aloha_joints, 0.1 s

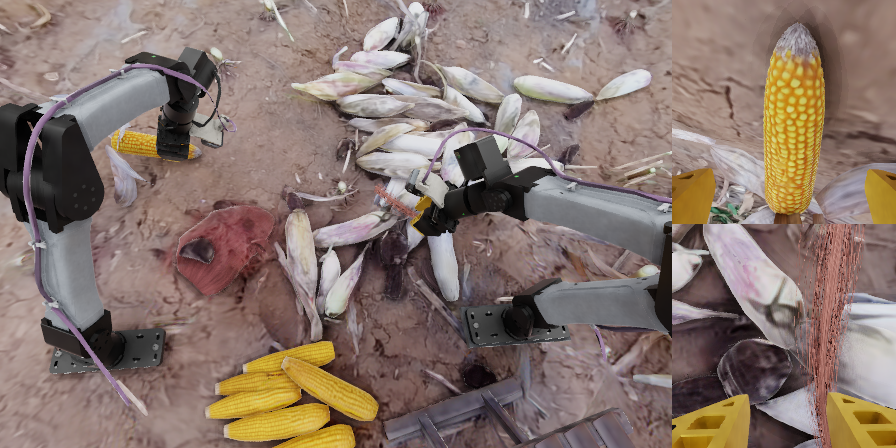R joints 23 78 36 -22 -25 -34, 230 -223 324, 19 55 -82, 90 -43 -8, 36. L joints -22 128 107 -64 -30 70, 451 309 337, 25 43 -87, -97 6 -25, 73. Camera -81 -1 991, 41 -6 -91, -7 -100 4
[-0.384, 2.242, 1.865, -1.109, -0.520, 1.217, 0.79, 0.408, 1.355, 0.621, -0.389, -0.440, -0.586, 0.38]

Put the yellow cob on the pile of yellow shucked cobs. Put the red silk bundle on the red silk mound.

[-0.384, 2.242, 1.865, -1.109, -0.520, 1.217, 0.80, 0.383, 1.305, 0.489, -0.055, -0.489, -0.501, 0.43]
